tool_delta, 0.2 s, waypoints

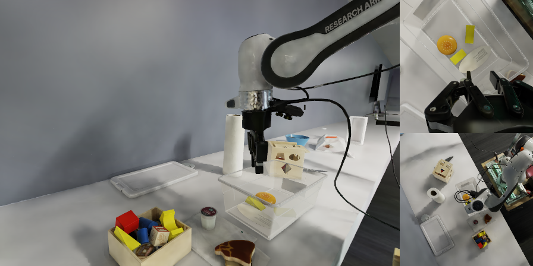R 170 196 535, 10 99 3, -5 3 -100, 44. Camera 359, 1 19 98, 100 -3 0

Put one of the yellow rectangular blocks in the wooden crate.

R542497515495502501501
